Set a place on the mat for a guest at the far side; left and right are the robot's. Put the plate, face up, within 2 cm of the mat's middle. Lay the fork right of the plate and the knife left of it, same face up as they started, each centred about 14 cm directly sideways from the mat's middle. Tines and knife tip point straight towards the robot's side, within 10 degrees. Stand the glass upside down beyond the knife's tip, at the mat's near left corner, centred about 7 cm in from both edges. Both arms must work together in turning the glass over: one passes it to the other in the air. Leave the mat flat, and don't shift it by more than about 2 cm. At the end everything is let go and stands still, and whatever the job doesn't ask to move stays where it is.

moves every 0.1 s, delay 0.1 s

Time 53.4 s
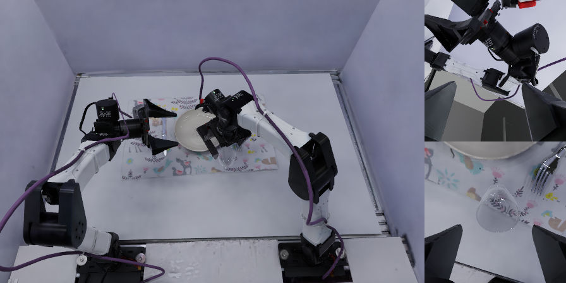C558 R513709370489597520586499552089 L477673366595517525502415552088

L499492495502503496500
L498495495501502498500
L498497496
L498498496
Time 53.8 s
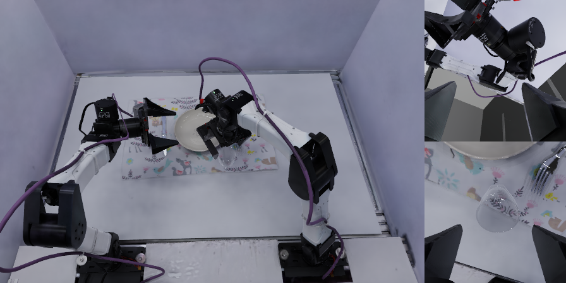C558 R513709370489597520586499552089 L477671365596514524500414551088

L498498496
L499499497
L499500497
hold
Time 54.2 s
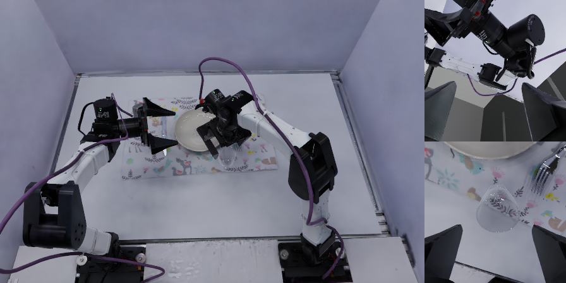C558 R513709370489597520586499552089 L477670365596513523500414551088

hold
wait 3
R500506500
R501513500
R501520500499500500500
